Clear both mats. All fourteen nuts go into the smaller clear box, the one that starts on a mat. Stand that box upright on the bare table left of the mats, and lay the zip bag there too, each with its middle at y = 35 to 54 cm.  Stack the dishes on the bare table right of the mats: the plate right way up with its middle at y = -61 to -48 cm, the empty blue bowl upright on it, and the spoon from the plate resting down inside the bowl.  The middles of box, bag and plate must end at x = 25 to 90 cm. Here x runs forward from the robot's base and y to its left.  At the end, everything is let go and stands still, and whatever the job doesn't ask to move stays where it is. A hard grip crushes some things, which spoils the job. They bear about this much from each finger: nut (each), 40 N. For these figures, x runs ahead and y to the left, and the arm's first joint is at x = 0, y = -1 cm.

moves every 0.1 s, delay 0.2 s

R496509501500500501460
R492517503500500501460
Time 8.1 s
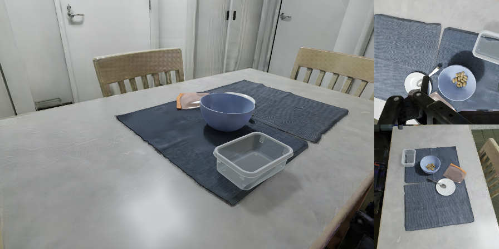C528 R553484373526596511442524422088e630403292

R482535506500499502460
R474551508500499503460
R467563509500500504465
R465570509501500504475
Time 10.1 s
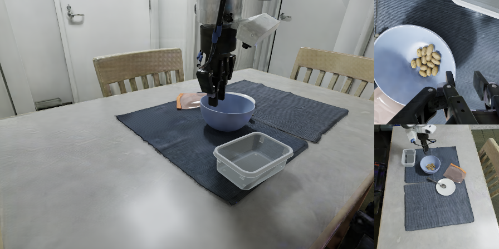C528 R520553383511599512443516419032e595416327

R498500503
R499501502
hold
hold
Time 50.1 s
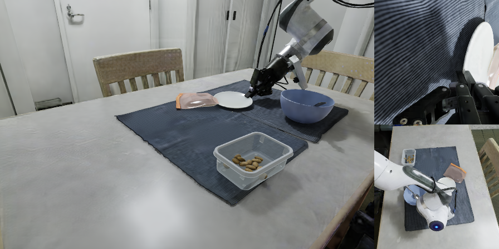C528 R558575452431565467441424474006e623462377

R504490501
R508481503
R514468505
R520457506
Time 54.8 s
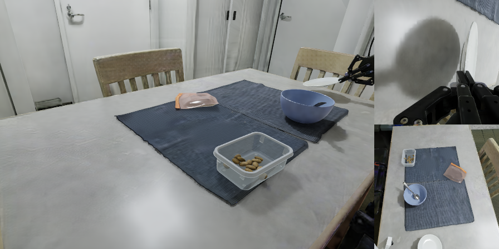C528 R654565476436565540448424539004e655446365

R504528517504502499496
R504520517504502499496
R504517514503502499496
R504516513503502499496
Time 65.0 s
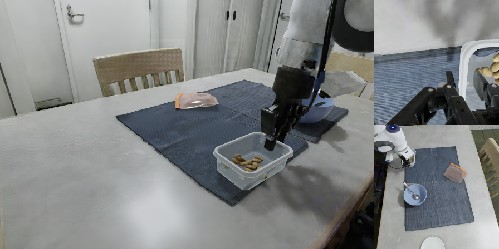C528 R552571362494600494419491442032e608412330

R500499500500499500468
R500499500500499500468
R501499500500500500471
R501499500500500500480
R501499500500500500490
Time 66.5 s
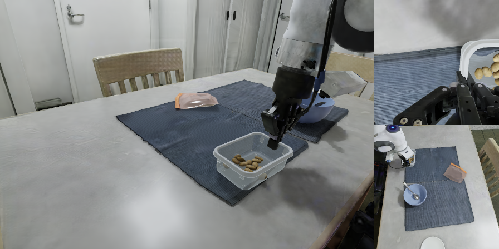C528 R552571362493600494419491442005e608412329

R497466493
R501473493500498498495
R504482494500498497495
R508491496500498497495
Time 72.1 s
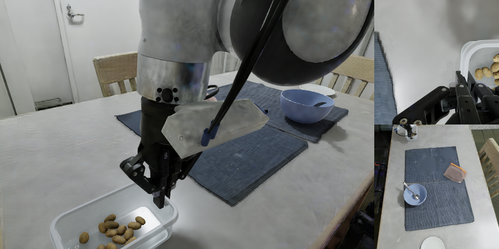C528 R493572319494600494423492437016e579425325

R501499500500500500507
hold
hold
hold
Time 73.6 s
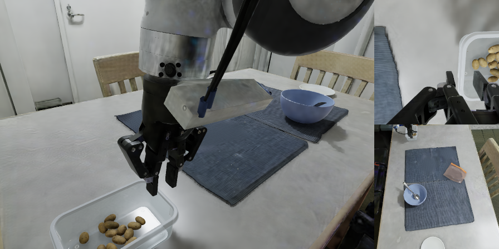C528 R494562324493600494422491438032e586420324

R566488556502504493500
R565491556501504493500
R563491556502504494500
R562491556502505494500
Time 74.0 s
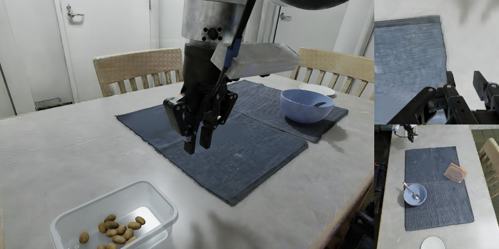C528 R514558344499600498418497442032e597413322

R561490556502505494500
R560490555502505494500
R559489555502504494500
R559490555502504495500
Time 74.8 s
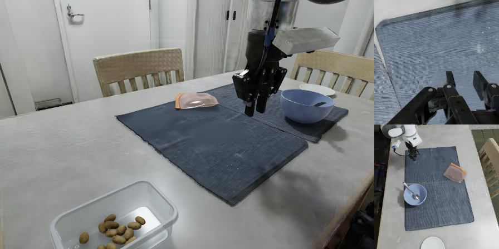C528 R548555380507600503412508452032e609409323

R556491559502503494500
R554491559502503494500
R552492560502503494500
R542494551502503494500
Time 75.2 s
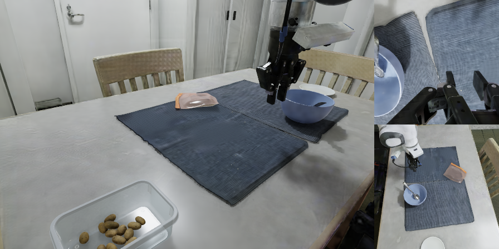C528 R566553397511599506410513457032e613409325

R533496542501502495500
R517500526499500496500
R507502515498499497500
R501502508498499498500
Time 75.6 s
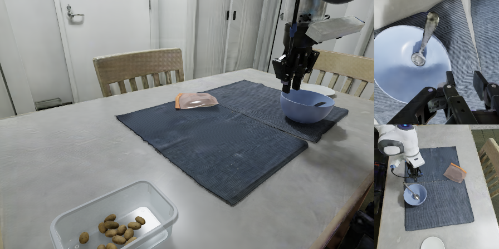C528 R576551407515599508410516461032e615409327

R499502506
R500501505
R499501505
R499501503
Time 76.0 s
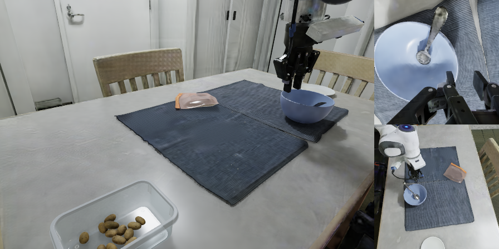C528 R576552408515599507410517460032e615410328

R499501502
hold
hold
hold
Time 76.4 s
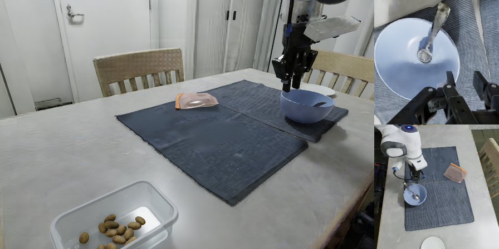C528 R576552410516598506410517460032e614410329

hold
hold
hold
hold
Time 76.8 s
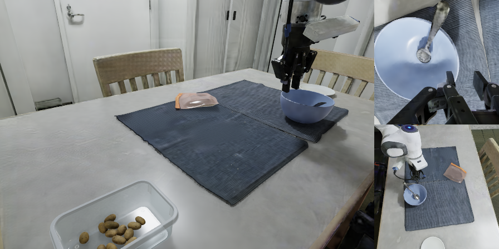C528 R576552409516598506410517459032e614410330

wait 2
R502508499
R503517500
R505528501
R505538502
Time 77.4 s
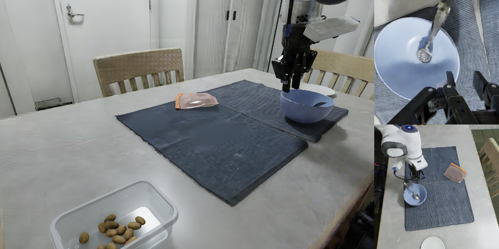C528 R577553410517598506411518459032e614411331

R503539504
R502537505502502502500
R499526505502502502500
R497515505502502502500
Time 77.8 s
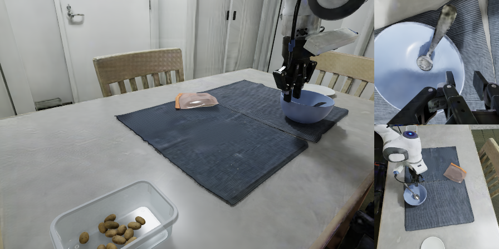C528 R579563409518598505411518457032e613414336

R495507506502502502500
R494503506503502503500
R494503506503502502500
R495503505503502502500
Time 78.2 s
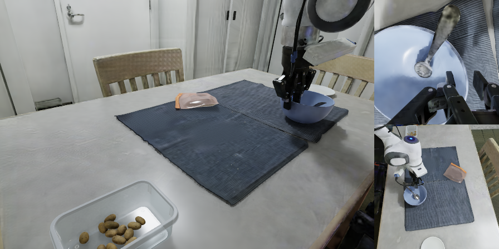C528 R580565409518598504411518457032e612415338

R496504503502502502500
R497504501
R498503500
hold
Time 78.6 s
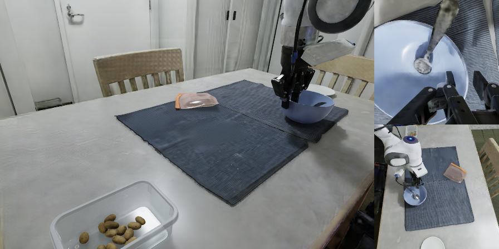C528 R579565410516598506410518459032e612415339

hold
hold
hold
hold
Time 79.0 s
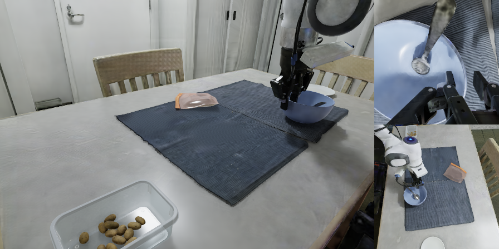C528 R578566410516598506410517460032e611416339

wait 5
R500499499500500500468
R500499499500500500468
R500499499500500500471
R500499499500500500480
R500499499500500500490
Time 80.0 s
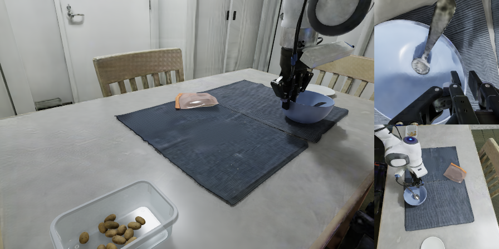C528 R578566410516598507410517460008e611416339

R500499499500500500495
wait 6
R501490499
R501481500
R504472503
R507465505
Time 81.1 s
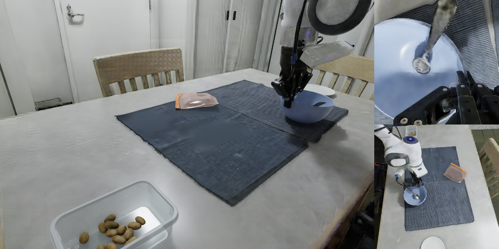C528 R578565411516598507410517460005e612415338

R508471503
R507479501
R506489499498498499496
R506495497497499499496
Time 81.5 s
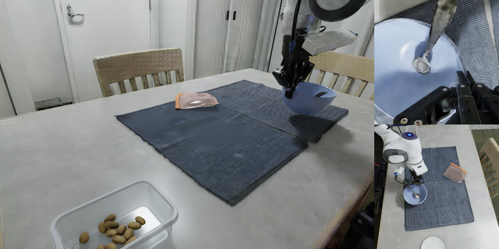C528 R578557413515598509410517461005e613413334

R506497497497499499496
R505497498497499499496
R504497499
R502496500
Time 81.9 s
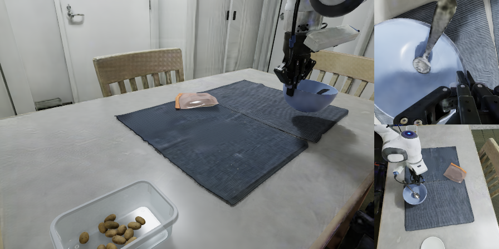C528 R579557412516598507410517460005e614412333

R501497501
R500498501
hold
hold
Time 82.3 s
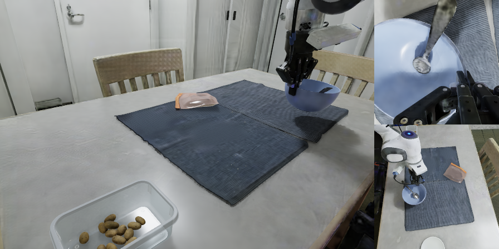C528 R580556412516599506410517459005e614412333

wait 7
R505501510
R510501518
R523500536
R533502551
R541503563
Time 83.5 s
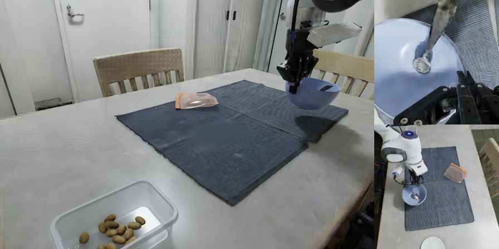C528 R582555415516598507410517460005e615412334

R544505569
R543507570
R541508571
R540508571
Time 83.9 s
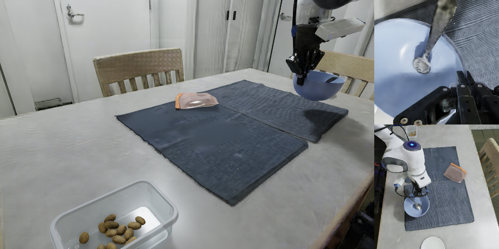C528 R596553433516599507410517460005e618415341

R540508572
R540508573
R541508574
R541508575
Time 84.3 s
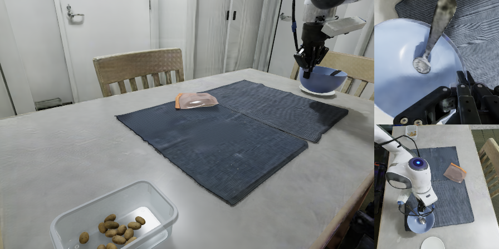C528 R611552454516599506410517460005e622423351

R542508575
R537517569
R532525562
R519535544
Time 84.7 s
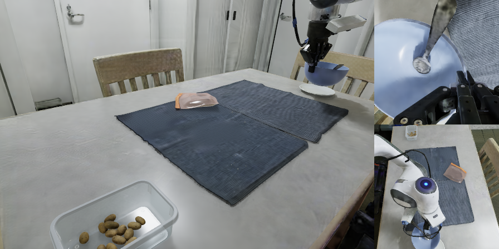C528 R622552470515599506410517460005e625431360

R509541529
R502538518
R500531512
R500519511
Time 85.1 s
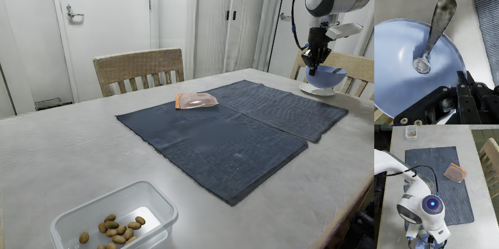C528 R627561478515599505410516460005e627441367

R500511511502499499496
R500507510503499498496
R500507509502499498496
R500507508502499498496
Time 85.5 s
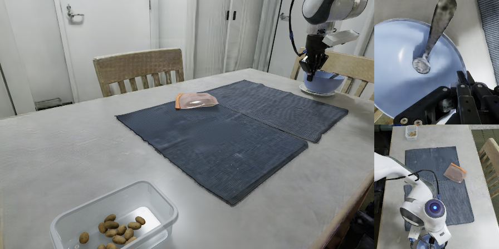C528 R627564479515599504410515460005e627444369

R500507508502499498496
R500507507
R501506506
R501506504
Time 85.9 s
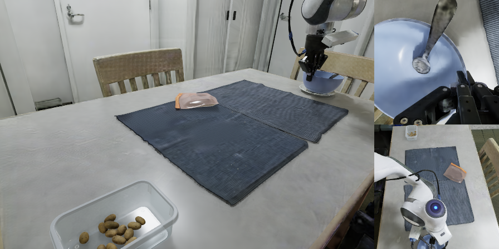C528 R627564480516599505410516460005e626445370

R501505502
R501505501
R501504500
R501504499
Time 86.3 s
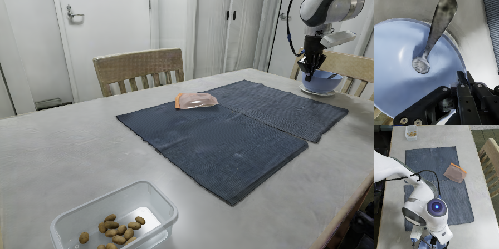C528 R627565481517598506410518459005e625446370

R501504499
R501504498
R501504498
R501503498
R501503498
R501503498
R501503498
R501503498500500501528
R501503498500500501528
R501503498500500501526
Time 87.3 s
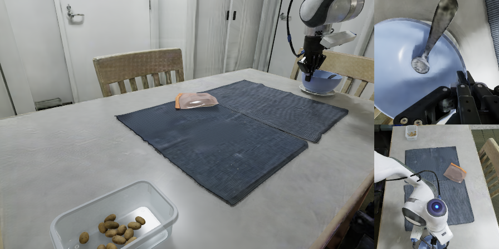C528 R627565481517598506410518459006e625446370

R501497499500500500517
R501491500500500500508
R500488500
R500489499
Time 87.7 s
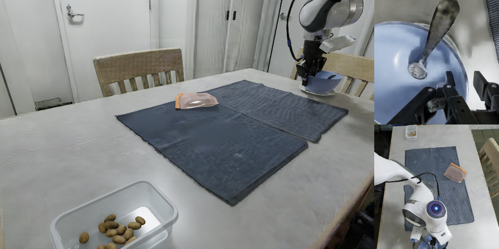C528 R627568481516598506410517459033e626447371

R500492497
R500495496
R500498495
R500500494
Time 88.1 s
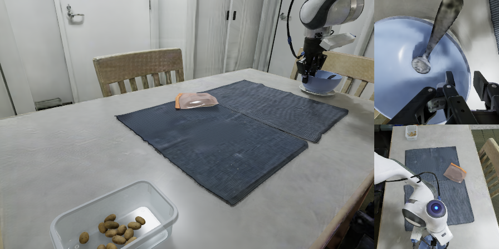C528 R627566482516598508410518459033e626447371

R500501493
R498489494
R496477494
R481463492500504501500
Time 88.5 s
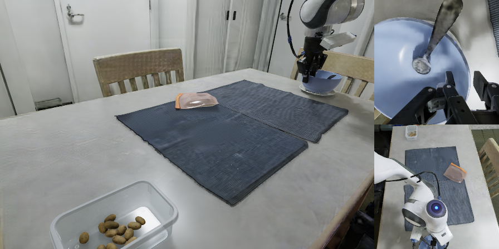C528 R627566481516598506410518459033e625445370

R467454489501508502500
R445468485501515504500
R428487482501521505500
R416505480501525506500
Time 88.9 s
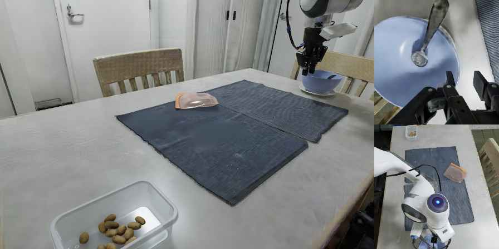C528 R621554480516599506409517463033e623441367

R413517481501527506500
R415520483501528505500
R418520487501529505500
R420520490501530505500
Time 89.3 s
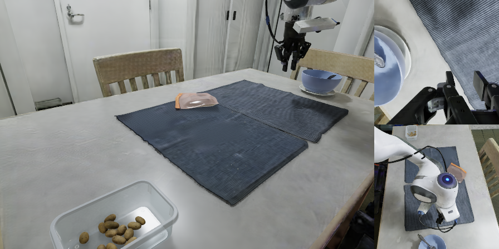C528 R595555474511599504402512485033e615439365

R421520493501530505500
R420520496500529505500
R418521498500529504500
R417522499500529504500
